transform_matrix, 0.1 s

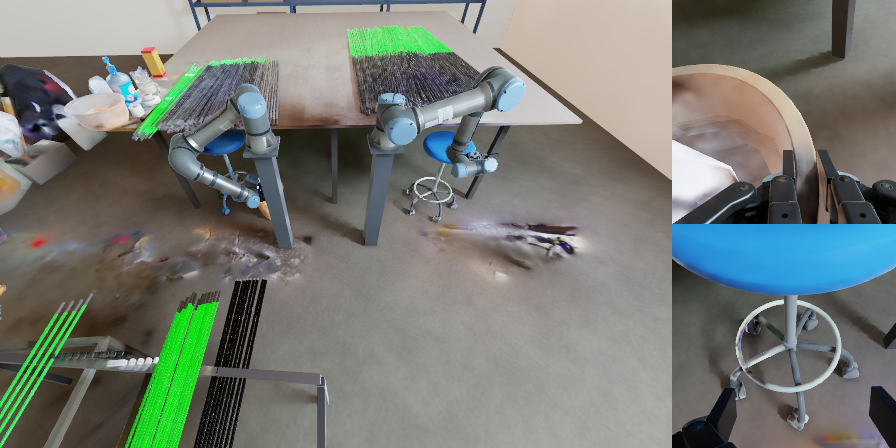R 93 -819 -283, 70 -2 -72, -3 -100 0, 88. L 219 368 -556, 55 -58 -60, -79 -60 -14, 18. Camera -1160 -15 759, 65 -2 -76, -4 -100 0
right matrix: 0.716 -0.030 0.697 0.093 -0.022 -1.000 -0.019 -0.819 0.698 -0.002 -0.716 -0.283; gripper: 0.088
left matrix: 0.275 -0.789 0.549 0.219 -0.551 -0.597 -0.582 0.368 0.788 -0.143 -0.599 -0.556; gripper: 0.018

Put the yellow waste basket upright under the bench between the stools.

left matrix: 0.275 -0.788 0.551 0.219 -0.550 -0.599 -0.582 0.368 0.789 -0.143 -0.598 -0.556; gripper: 0.036
